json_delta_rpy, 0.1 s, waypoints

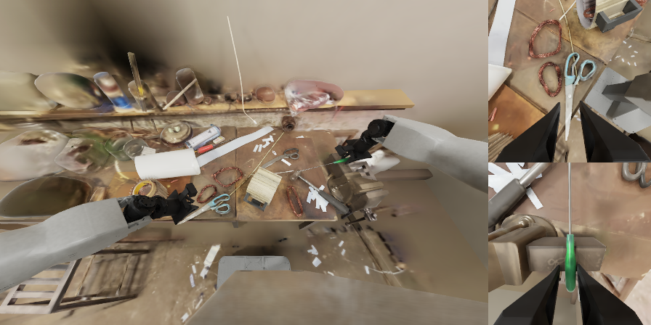R 565 -420 107, -2 10 -100, 98 19 0, 28. L 348 269 110, 32 -44 -84, -82 -58 0, 32. Base. Camera 160 62 726, 54 1 -84, 0 -100 -1

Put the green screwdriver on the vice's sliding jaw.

{"right": {"position": {"x": 0.6, "y": 0.1, "z": 1.1}, "rotation": {"roll": 0.1, "pitch": 0.1, "yaw": 0.3}, "grip": 0.32}, "left": {"position": {"x": -0.4, "y": 0.0, "z": -0.4}, "rotation": {"roll": 0.5, "pitch": 0.0, "yaw": -0.3}}}
